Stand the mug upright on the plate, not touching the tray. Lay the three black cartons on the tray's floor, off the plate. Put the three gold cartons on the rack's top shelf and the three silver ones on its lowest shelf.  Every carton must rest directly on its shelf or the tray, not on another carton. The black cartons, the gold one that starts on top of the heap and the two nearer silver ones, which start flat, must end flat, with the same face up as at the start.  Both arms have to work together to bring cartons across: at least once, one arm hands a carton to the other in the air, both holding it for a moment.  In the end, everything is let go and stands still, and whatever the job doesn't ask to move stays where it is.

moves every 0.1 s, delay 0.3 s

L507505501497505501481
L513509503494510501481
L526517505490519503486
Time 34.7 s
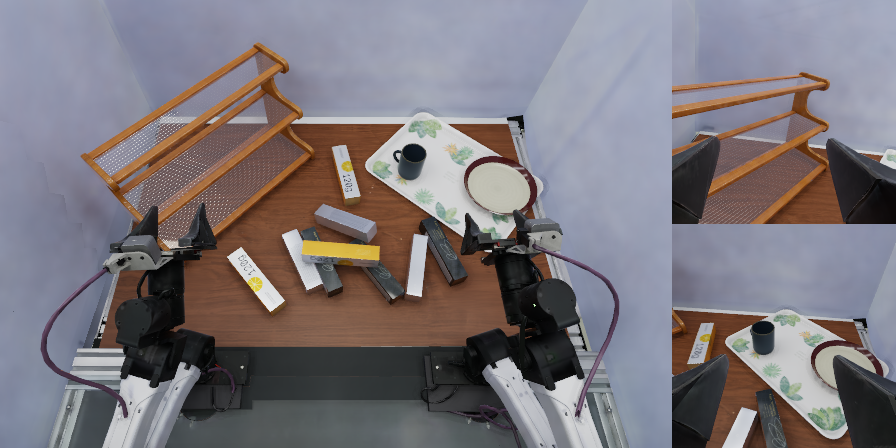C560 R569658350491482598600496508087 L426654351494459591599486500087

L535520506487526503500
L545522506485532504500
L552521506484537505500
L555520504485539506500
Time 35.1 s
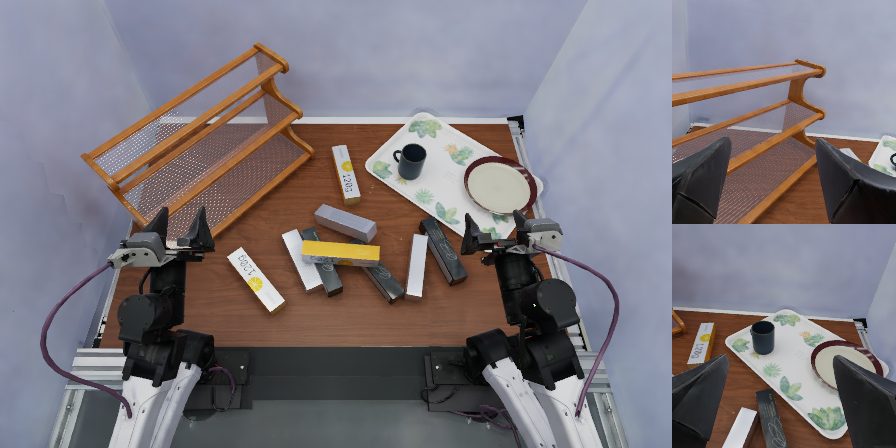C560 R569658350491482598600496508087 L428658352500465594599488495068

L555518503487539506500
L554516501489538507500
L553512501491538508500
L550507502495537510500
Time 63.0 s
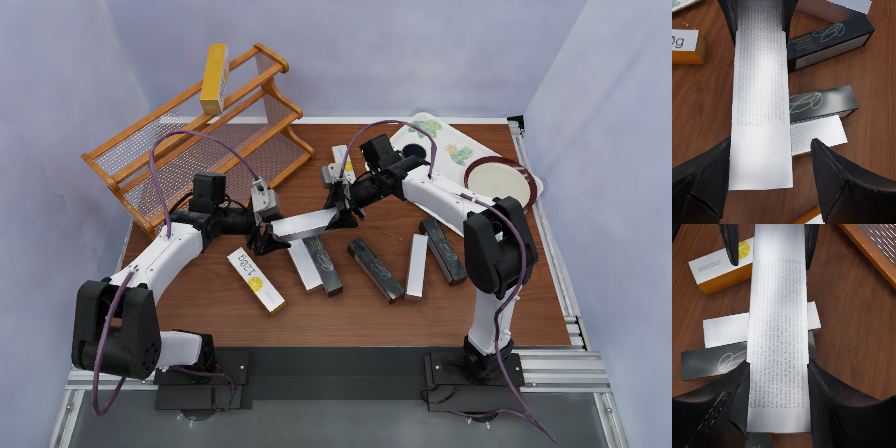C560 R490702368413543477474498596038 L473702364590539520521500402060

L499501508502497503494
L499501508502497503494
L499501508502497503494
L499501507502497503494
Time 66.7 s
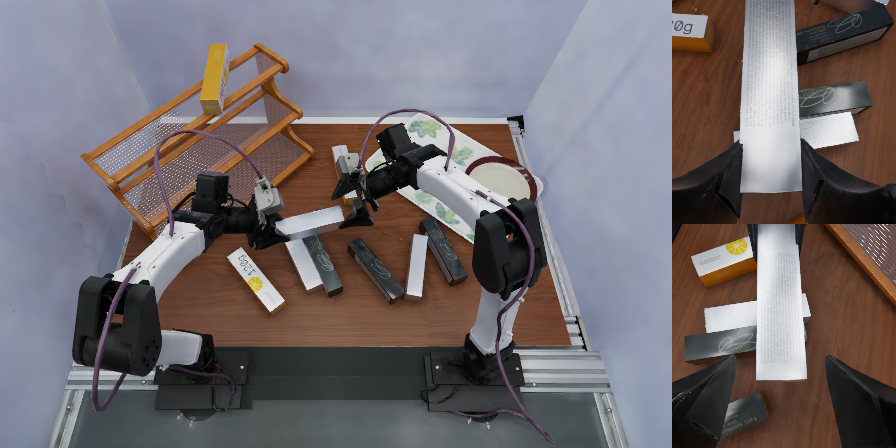C560 R499695373411541480475495597074 L472705366587543525527501404038

R561499543495531483500 L458493515507466497490
R560506551493533481500 L460493517507464496490
R560511557492535481500 L461492518507463496490
R561512560491537481500 L463490518508463496490
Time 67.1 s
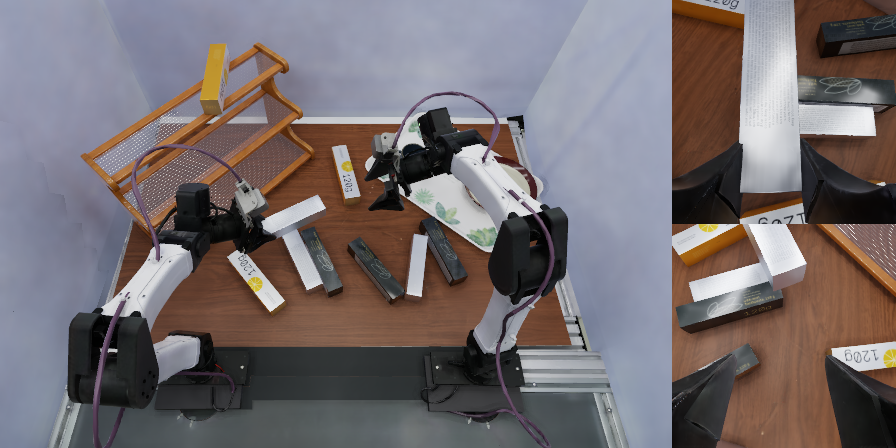C560 R515689380411544494490493599074 L463704367580542543546504411038

R561519561489538482500 L464488519509463496490
R562524561486539482500 L464489519509462496490
R563525561485539483500 L465489518509461496490
R561524556485537484500 L466490517509461495490
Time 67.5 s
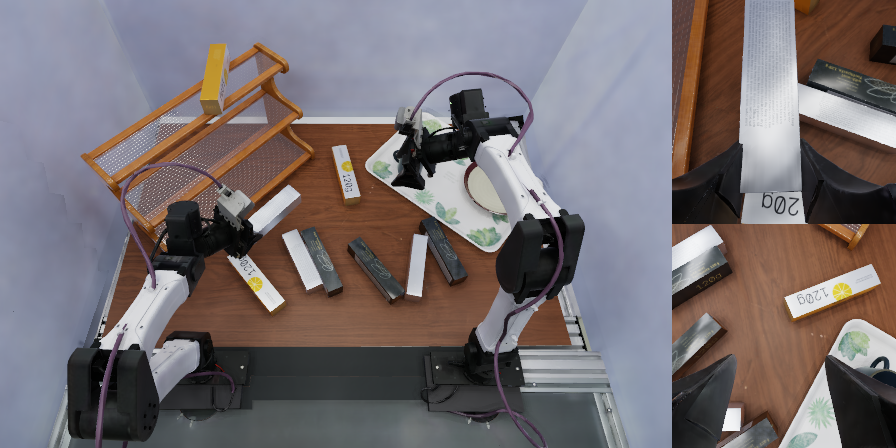C560 R530684393418554519518493598074 L452707369561542567573503431038

R558524547484535486500 L466490517509460495490
R550525534483530488500 L465493517508459496490
R544526526484526489500 L465495518508458496490
R535527516485520491500 L466491522509457496490
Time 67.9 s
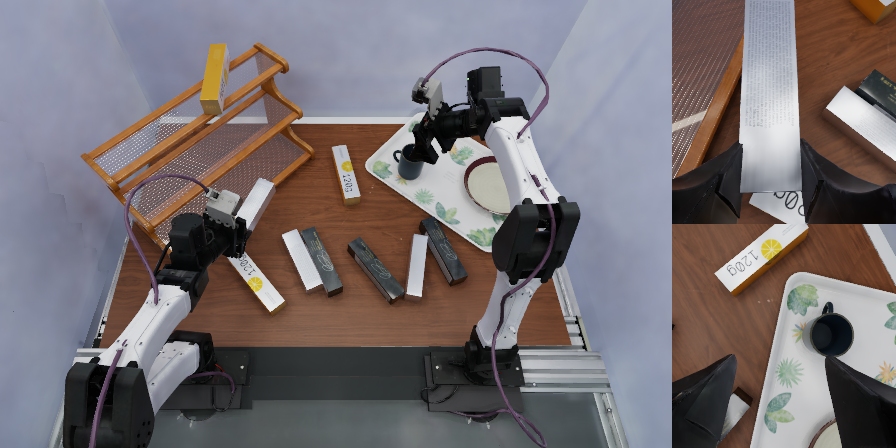C560 R546683413436564542550494586074 L443710372532541585593503464038

R529528510487514493500 L465486524510456495490
R523528504488510494500 L466483523511456496490
R519526503490508494500 L467477524512456496490
R516525502491507495500 L468475523512456498490
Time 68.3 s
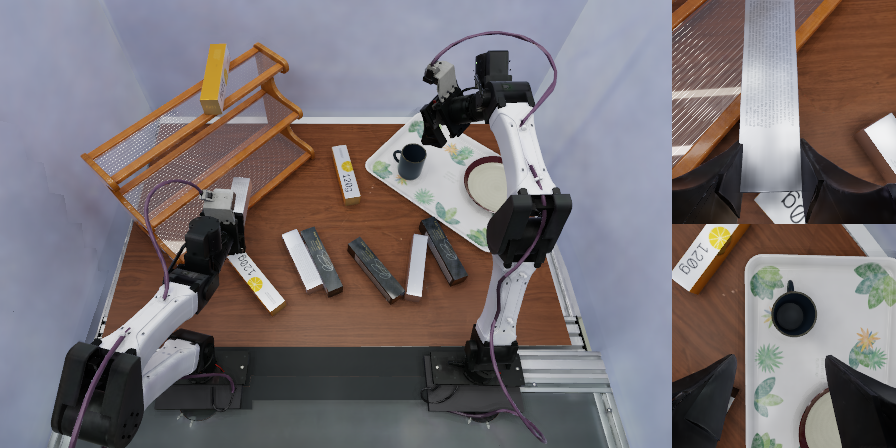C560 R554682422448570549565496576074 L436714374502543590600502497038

R515525503492507495500 L468480519510456499490
R514524504493507495500 L468485514508456500490
R514524504493506495500 L468489510506456501490
R514524504493506495500 L466491509506461502490
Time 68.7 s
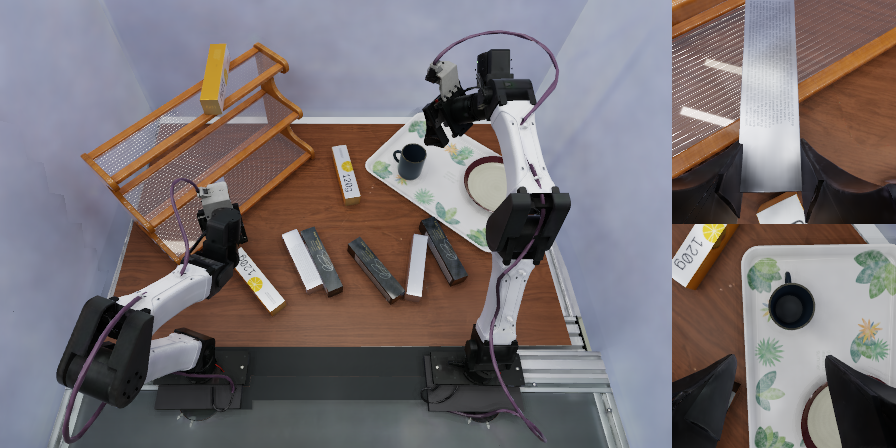C560 R555683422449572548567498574074 L429716379470544585595503532038

R514524504493506495500 L464493509506465503490
R514524504493506495500 L467500508506477503490
R514524504493506495500 L470506510505486503490
R514524504493506495500 L477509506505492503490
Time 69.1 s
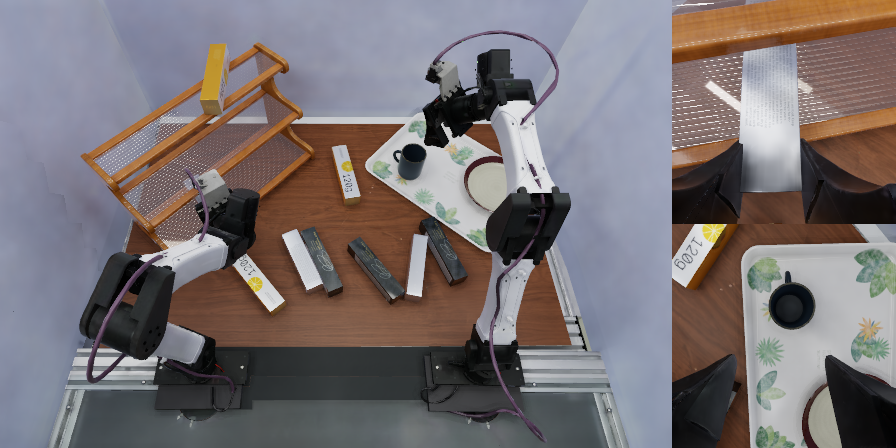C560 R556683422449572548567498574074 L423717384443543570578502562038

R514524504493506495500 L484510505505494503490
R513522503493505495500 L490511501504496503490
R511517502495504496500 L491509500503497504490
R507507501498503498500 L491506500504497503490
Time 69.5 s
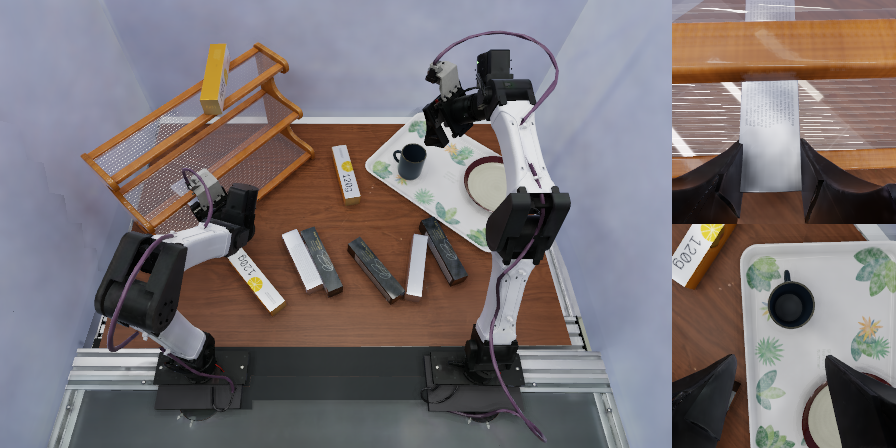C560 R556684422451573548568498573074 L418722386435543562570502572038

R504498500 L491505500504497503490
R502496500 L491503501503497503490
R502496500 L491502500503497504490
R502496500 L493505498501497503490
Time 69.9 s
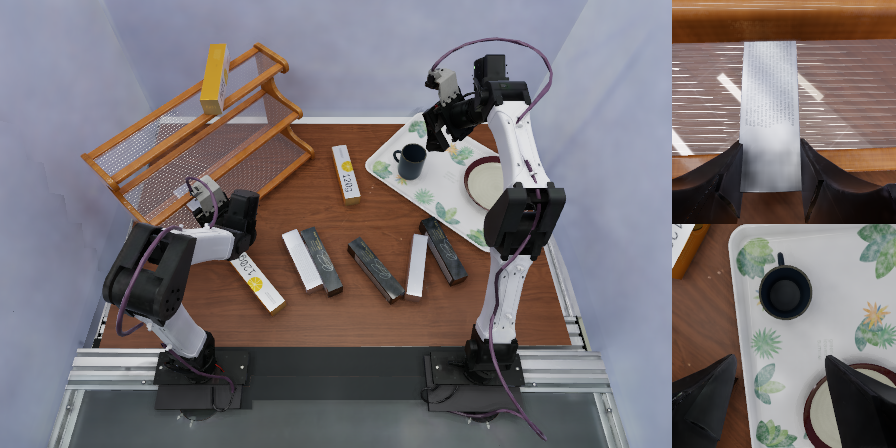C560 R559690423455577545570500571074 L417727386435543562569501572038

R502496500 L496507496499498501490
R502496500 L497508495
R501496500 L497508494
R500496500 L497508494
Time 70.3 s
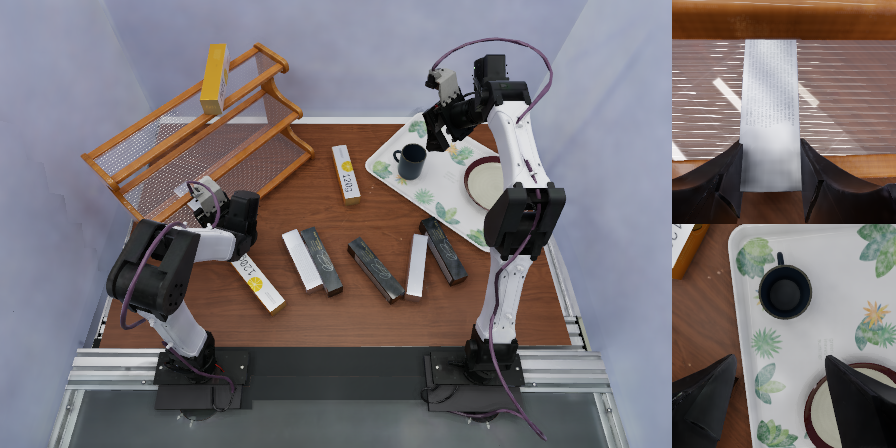C560 R559690423455577545571500571074 L417727388434540564569499572038

R500496500 L497508494
R499496499 L497508494497499501490
R499496499 L497508494497499501490
R499497499 L497508494497499501490
R499496500 L497508494497499501490
R499496500 L497508494497499501490
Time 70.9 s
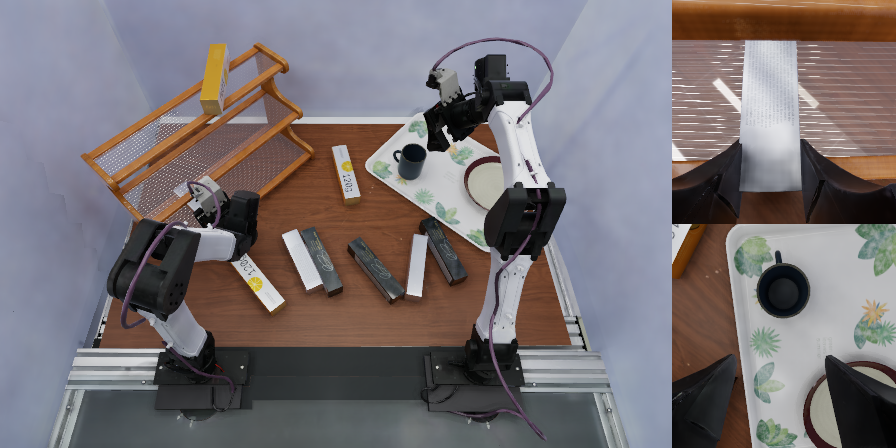C560 R559690423455577545571500570074 L417727388434539563569499573039

R499495500 L497508494
R499495500 L497508494497499501490
R499495500 L497508494497499500490
R499495500 L497508494497499500490
R499496500 L497508494497500500490
R499496500 L497508494497500500490
R499496500 L497508494497500500490
R499496499 L497508494497500501490
R499496499 L497508494497500501490
R499496499 L497508494497500501490
R499498499 L497508494497500501490
L497508494496500501490
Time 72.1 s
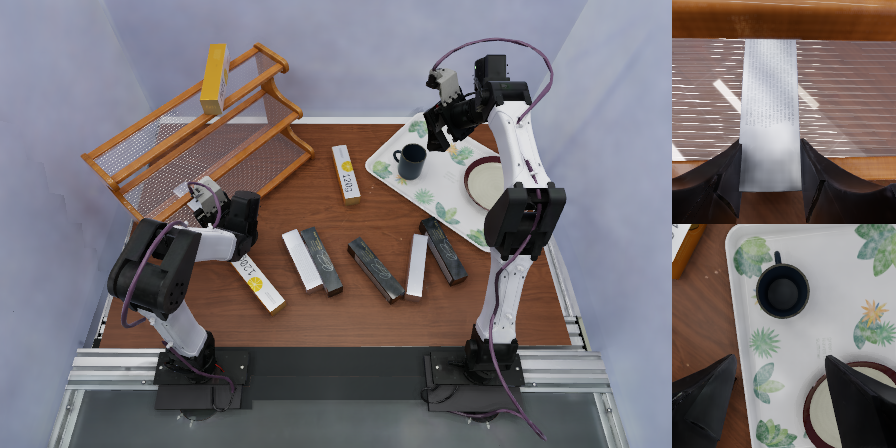C560 R559690423455577546571500570074 L417727388433539563568499573040

L497508494496500501490
R494509506500499500513 L495499497499498502531
R488518513500499500513 L493490500503496503531
R481531520500500500510 L493488500502496503530
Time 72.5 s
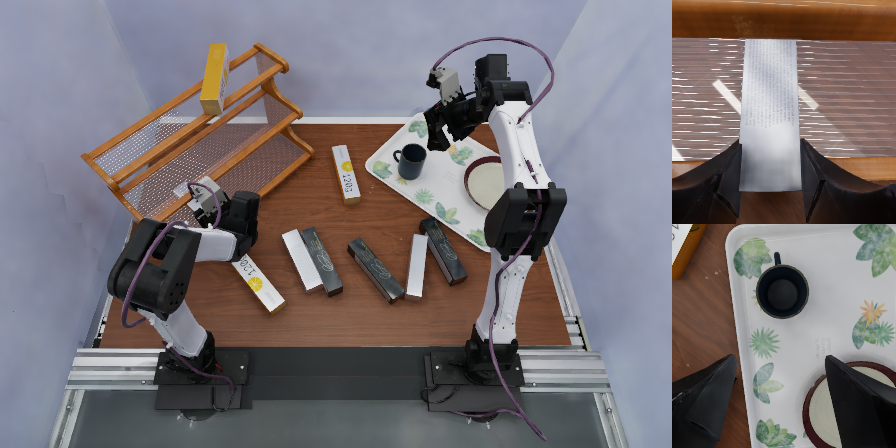C560 R559689423455577546571499570074 L417727388433539563568498573040

R475545526 L493485500502496503500
R475556523497499500500 L497483494503495503500
R480562519495499500500 L501480489504494503500
R491555512495500499500 L512470484505495503500
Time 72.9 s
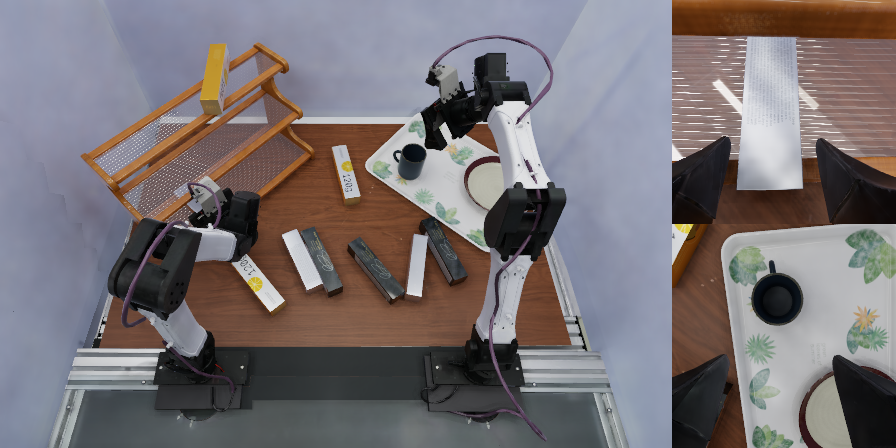C560 R558689426456575549572497570087 L417727388433539563568499573069

R497541509 L520461481506496503500
R498528508 L524457476505497503500
R497522507 L522457471504496504500
R497519505 L510465465496504499500
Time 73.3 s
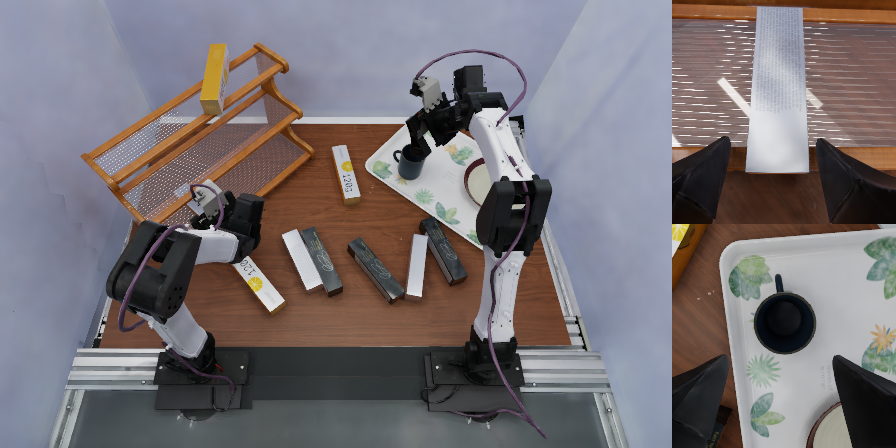C560 R553701429455576547571499570087 L420726384432539562567499574069

R497520503 L499472459489512495500
R497520502497500500500 L483468463487519493500
R497520501497500500500 L477468468485525493500
R497521501496500500500 L473472471484530498500
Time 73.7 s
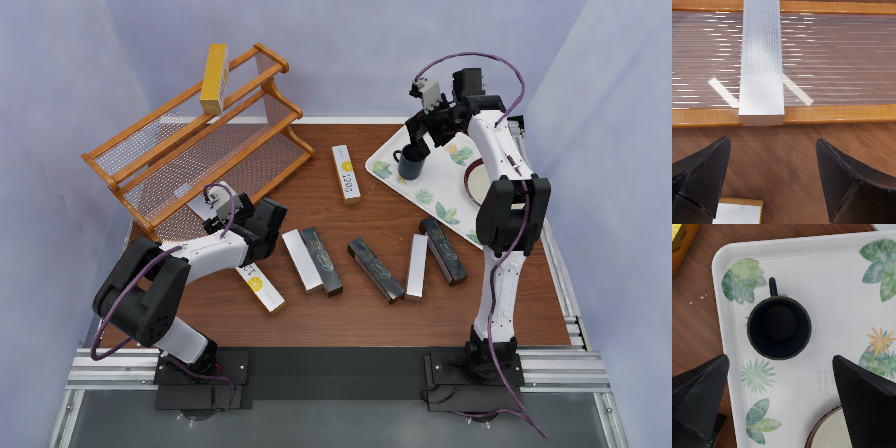C560 R553702431456575549571497570087 L430717378436540566571496570069

R497518501496499500500 L474476471483535502500
R497516501497499500500 L478488464484538505500
R497516501497499500500 L482495460486539507500
R497516501497499500500 L489502463489536507500
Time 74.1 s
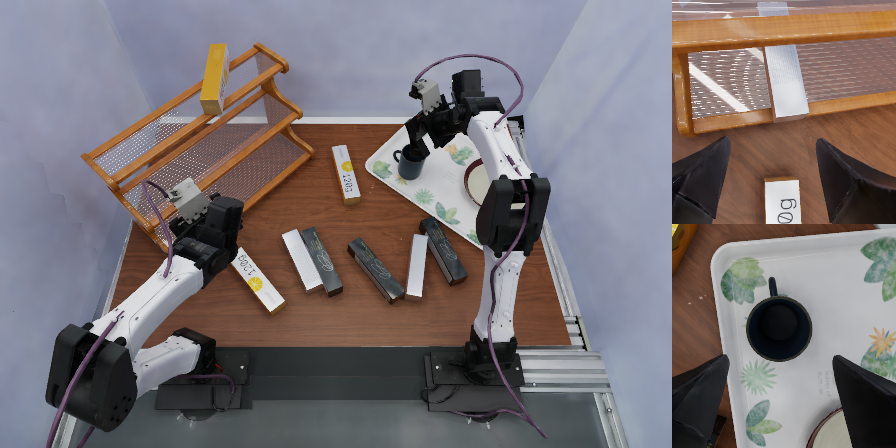C560 R553704431456575548572497570087 L421704369453549573580490559069

R497516501497499500500 L494503469491533507500
R497516501497499500500 L500502479494528506500
R497516501497499500500 L502499486496524504500
R498515501 L504497492498519503500
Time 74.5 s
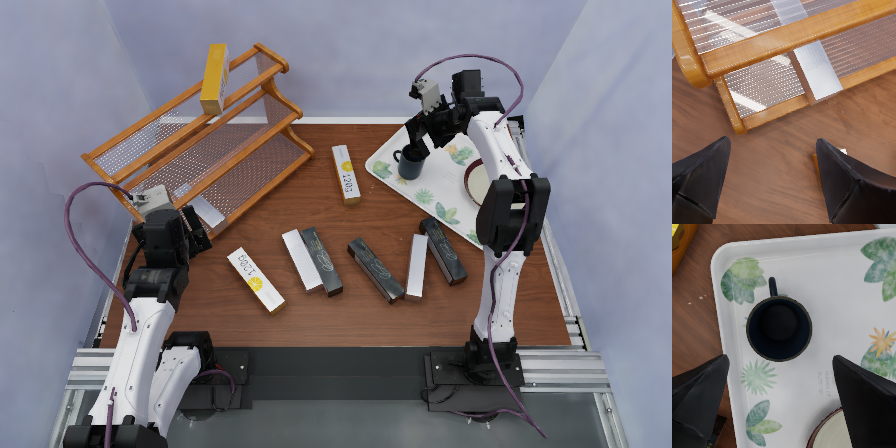C560 R553704431456575548572497570087 L411699358469554578592496539069

R498511500 L503494495499515503500
R498504500 L505491498502511503500
R498498500 L505489501503509503500
R498497500 L503487502504507503500
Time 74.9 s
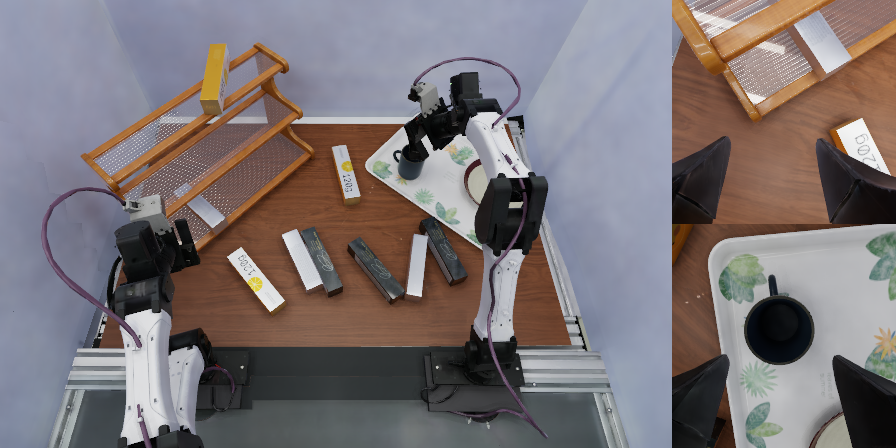C560 R553707431456577547572499570087 L409701353480558579597499525069

R497497500 L501488503504505503500
R498497500 L500487503504504503500
R498497500 L500486503504503504500
R498497500 L500487503504503503500
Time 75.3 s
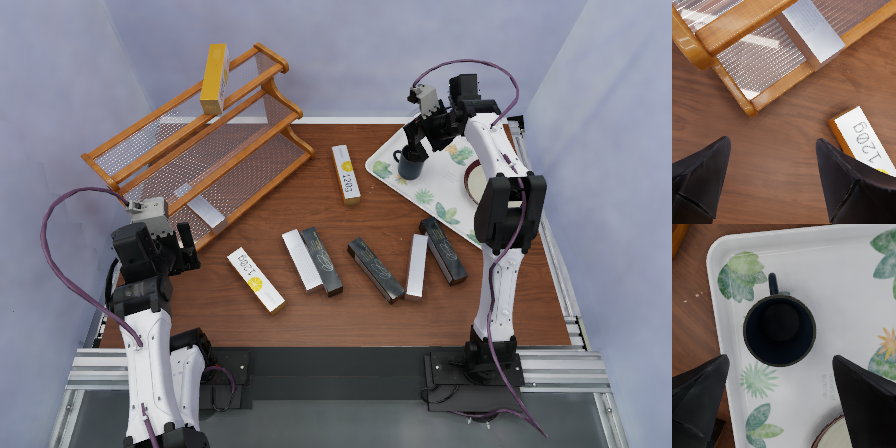C560 R553708431456577546572500570087 L410702352485560579598499520069

R498497500 L500486503504503504500
R498497500 L500486503504503504500
R498497500 L500486503505503504500
R498497500 L499486503505503504500
R498497500 L499486503505503504500
R498497500 L500487504504503503500
R498497500 L500487504504503503500
R499497500 L500487503504503503500
R499497500 L500486503505503504500
R500497501 L500486503505503504500
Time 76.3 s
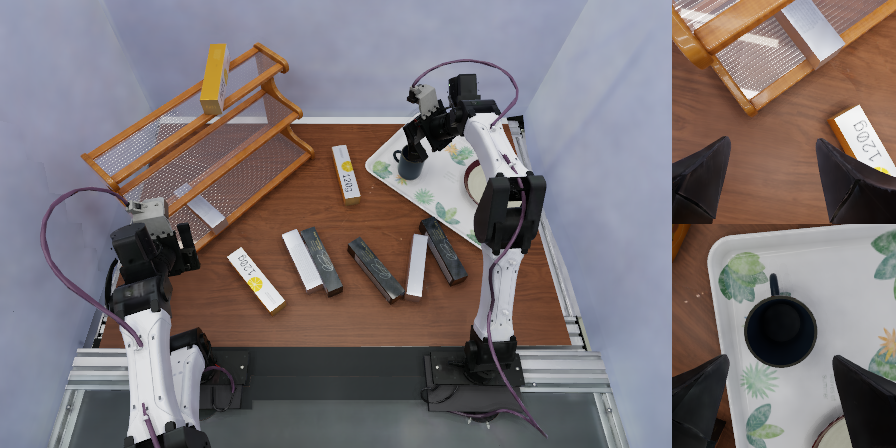C560 R552708431456577546571500570087 L410702352485560578598499519069

R500497500 L500486503504503503500
R500497501 L500487504504503503500
R500497500 L500487504504503503500
R500497500 L500486504505503504500
R500497501 L500485504505503504500
R500497500 L500485504505503504500
R500497501 L499486504504503503500
R500497500 L499486504505503504500
R498505503 L500486504505503504500
R495512506 L500485504505503504500
R493521508 L500486504505503503500
R492531510 L499486504504503503500
R492538509 L500486504505503504500
R494540508 L500486504505503504500
R495537507 L500485504505503504500
R496532507 L499486504504503504500
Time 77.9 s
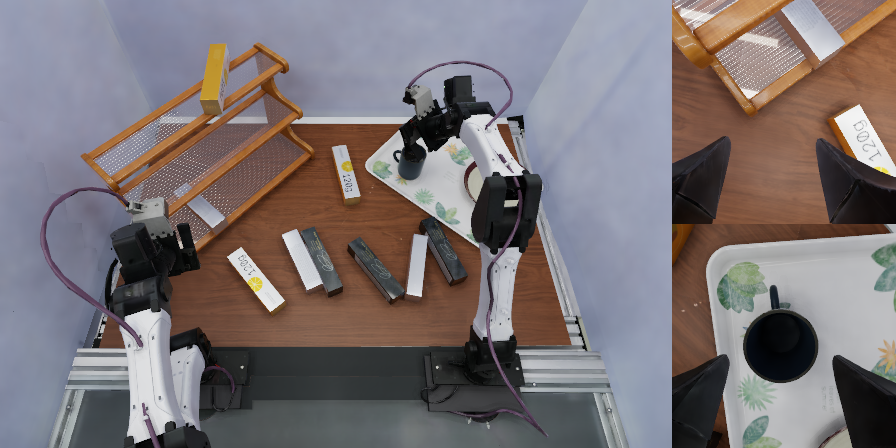C560 R550710433455576547571498571087 L410702352485560578598499519069

R497526506 L499486504504503503500
R498523505 L499486504505503504500
R500519503498502500500 L500485504505503504500
R501517502498502500500 L500485504505503504500
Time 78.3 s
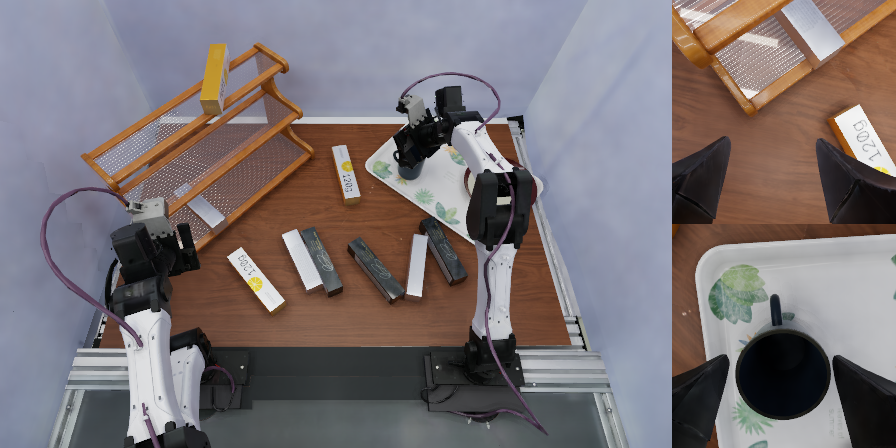C560 R548720435454576546570499572087 L410702352485560578598499519069

R502514500497502500500 L499486504505503504500
R502511500498502500500 L499486503505503504500
R502507500 L499486504505503504500
R502506500 L500486504504503503500
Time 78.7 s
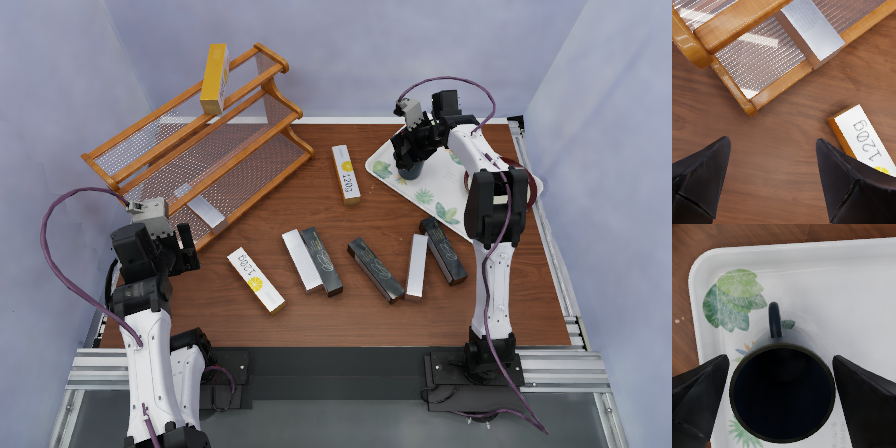C560 R547724436454576546570499572087 L410702352485560578598499519069

R502506500 L500487504504503503500
R502506500 L500486504505503503500
R502506500 L500485504505503504500
R502506500 L500485504505503504500
R502506500 L500486504505503503500
R502506500 L499486504505503503500
R502506500 L500486504505503504500
R502506500 L500486504505503504500
R502506500 L499486504505503504500
R502506500 L499486504504503504500
R502506500 L499486504504503503500
R502506500 L499486504505503504500
R502505499 L499485503505503504500
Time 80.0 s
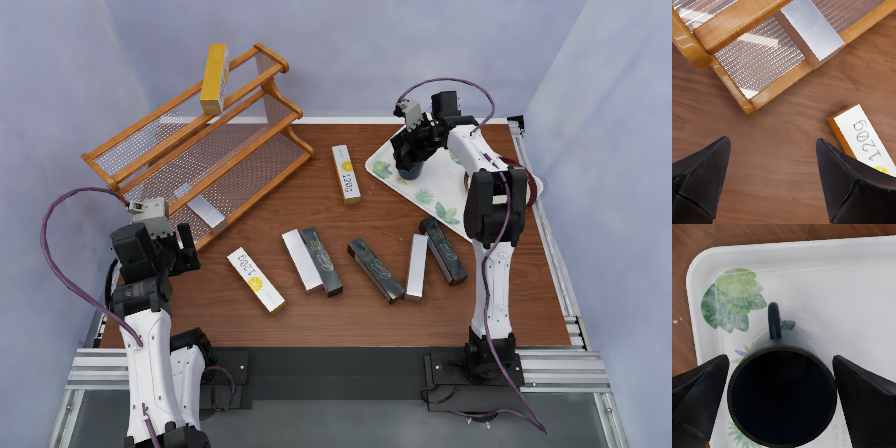C560 R547724436454576546570499572087 L410702352486560578598499519069

R502503499 L499485503505503504500
R503501499 L499486504505503503500
R503501499 L499486504504503503500
R503501499 L499486504505502503500
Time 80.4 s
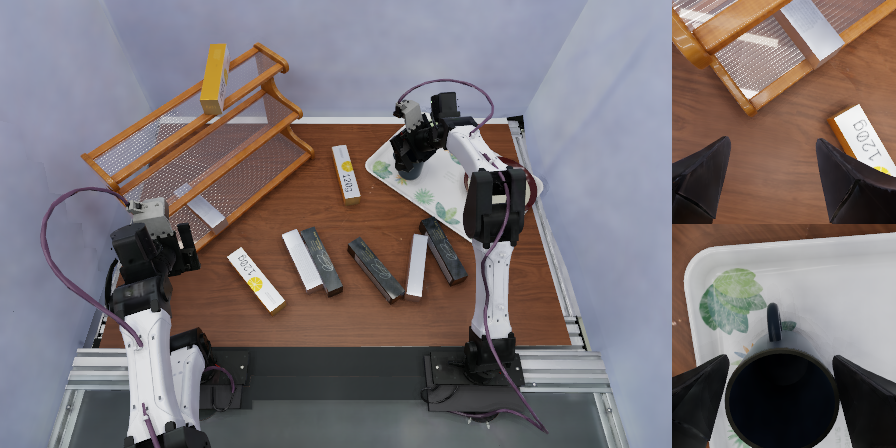C560 R546726436454576545570500571087 L410702352486560578598499519069

R502501499 L499486504505502504500
R502502499 L499485503505502504500
R503501499 L499486503505502504500
R503502499 L499486504504502503500
R503501499500501499460 L499487504504502503500
R503501499500501499460 L499487504504502503500
R503502499499501499460 L499485503505502504500
R502502498499501499460 L499485503505502504500
R502502498499501499460 L499485503505502504500
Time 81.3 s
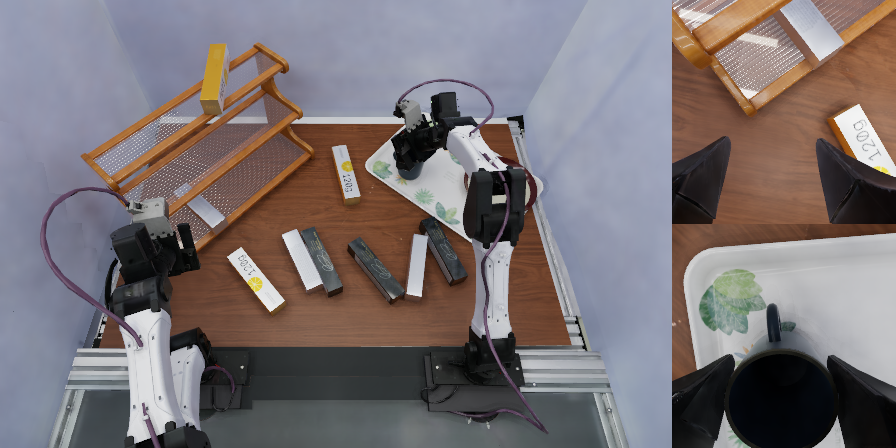C560 R547726437454576546571500571074 L410702352486560579598499519069

R502502498499500499460 L499486504504502503500
R503484500501501499490 L499486504504502503500
R504467502503502498490 L499486504504502503500
R504448500502502498490 L499485503505502504500
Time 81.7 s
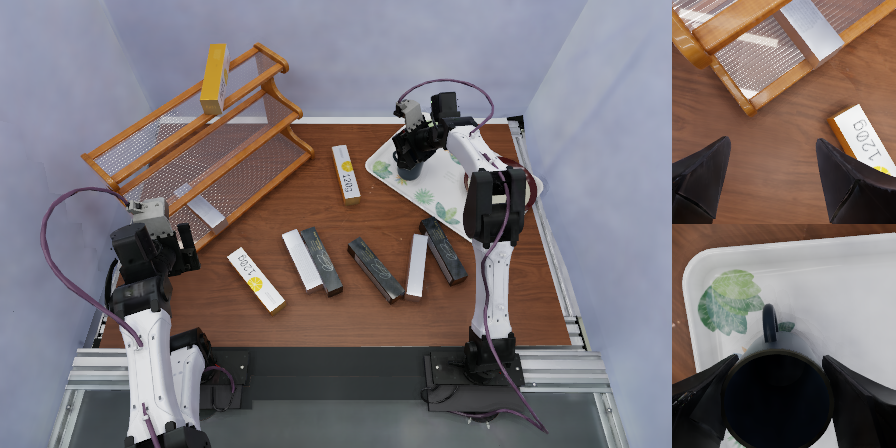C560 R547726437454576546571500571070 L410702352486560579598499519069

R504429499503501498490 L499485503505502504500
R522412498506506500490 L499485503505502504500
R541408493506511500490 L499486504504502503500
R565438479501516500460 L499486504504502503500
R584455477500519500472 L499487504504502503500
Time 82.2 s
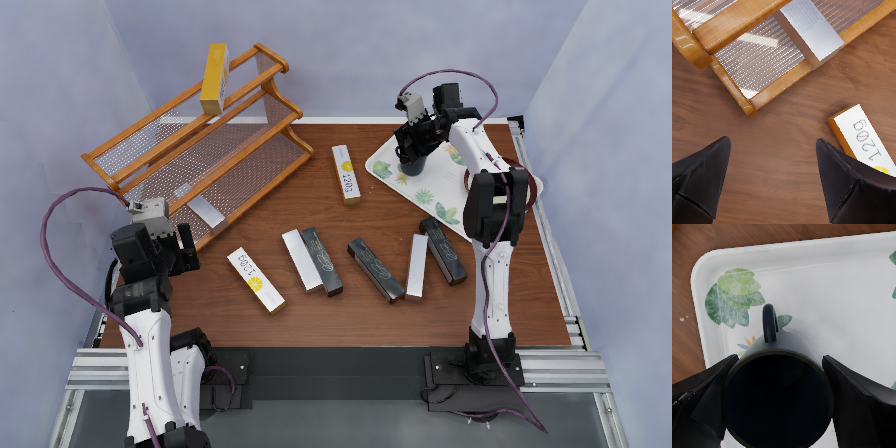C560 R547716438456577547572499569059 L410702352486560579598499519069

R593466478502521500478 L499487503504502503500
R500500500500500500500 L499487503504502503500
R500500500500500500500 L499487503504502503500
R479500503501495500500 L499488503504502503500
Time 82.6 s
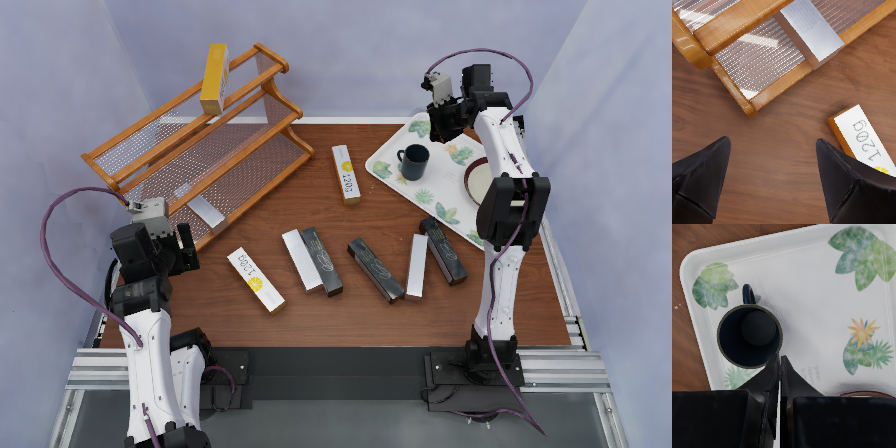C560 R560703437460575553579498562003 L410702352486560579598499519069

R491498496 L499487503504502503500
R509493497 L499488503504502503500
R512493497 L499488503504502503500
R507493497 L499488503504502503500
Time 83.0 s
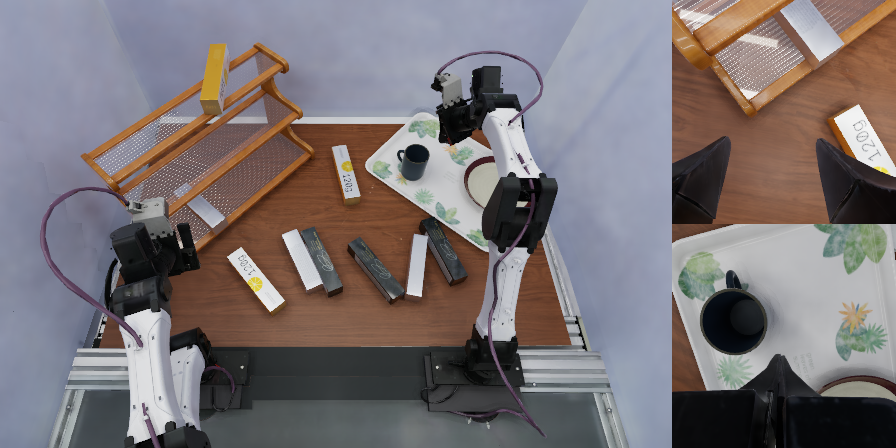C560 R565704435463576554582499558000 L410702352486560579598499519069

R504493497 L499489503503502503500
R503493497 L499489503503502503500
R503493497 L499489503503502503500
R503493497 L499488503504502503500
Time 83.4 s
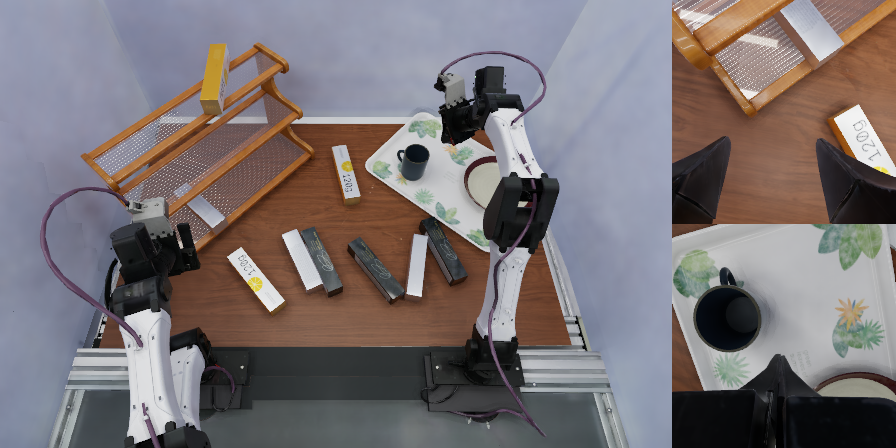C560 R567704436464576554582499557000 L410702352486560579598499519069

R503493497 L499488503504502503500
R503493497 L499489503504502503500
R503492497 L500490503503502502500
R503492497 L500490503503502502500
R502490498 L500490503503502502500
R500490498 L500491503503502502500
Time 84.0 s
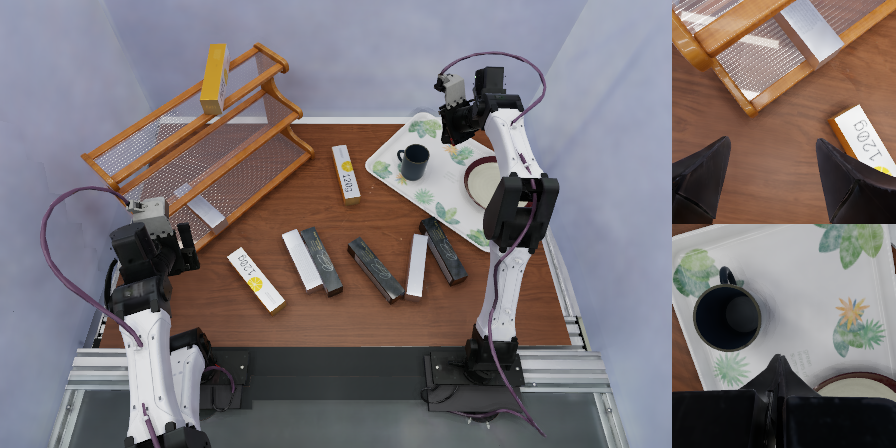C560 R567704435464576554582499557000 L410701352486560579598500518069

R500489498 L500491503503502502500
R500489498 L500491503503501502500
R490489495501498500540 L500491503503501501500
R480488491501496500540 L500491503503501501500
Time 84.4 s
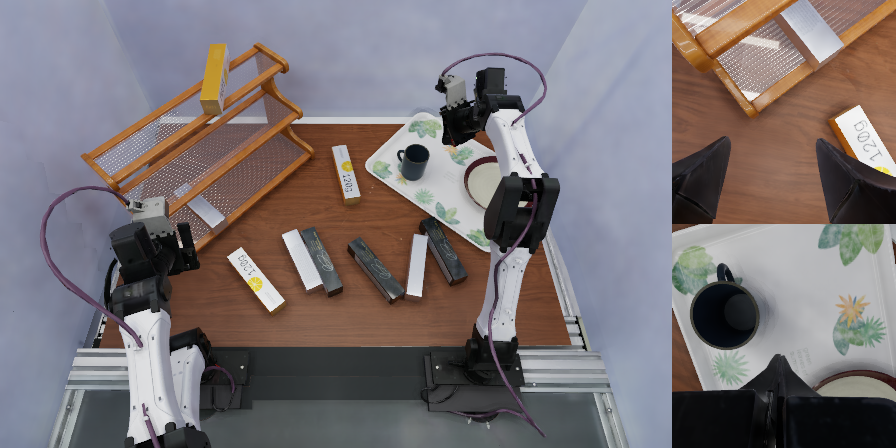C560 R568705435464577553583500556000 L410701352486560579598500518069

R466486487501494500540 L499491503503501501500
R457484483501492500540 L500491503503501501500
R459486487503492500540 L500491503503501501500
R469490491504493500533 L500491503503501502500
R486494496504497500510 L500491503503501502500
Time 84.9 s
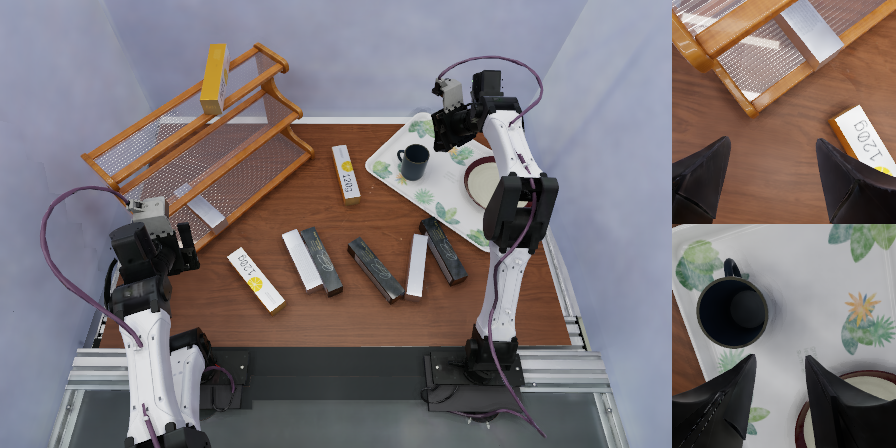C560 R564707433463578550581501558047 L410701352486560579598500518069

R495496501504499500505 L500491503503501501500
R499492503504500500500 L499491503503501501500
R499487503505500500500 L499491503503501501500
R499486503505500500500 L500491503503501502500
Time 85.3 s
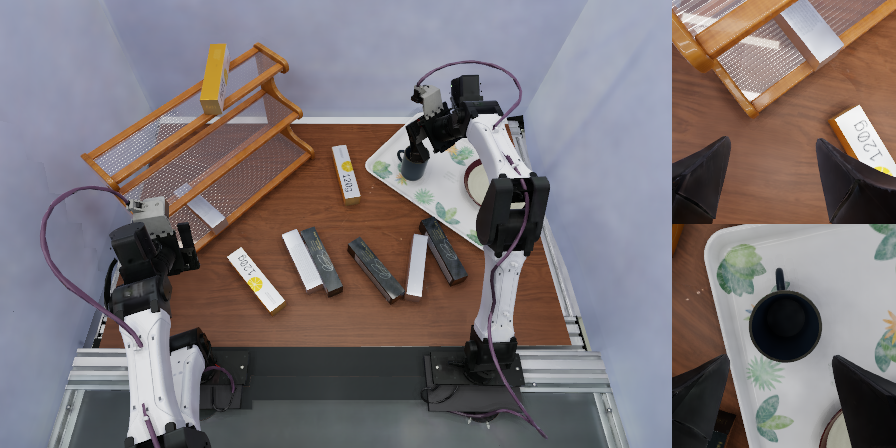C560 R554708429459578546577502564086 L410701352486560579598500518069

R499486502504500500500 L500491503503501502500
R499485501504500500500 L500491503503501502500
R499484501504500500500 L499491503503501501500
R499484501504500500500 L499491503503501501500
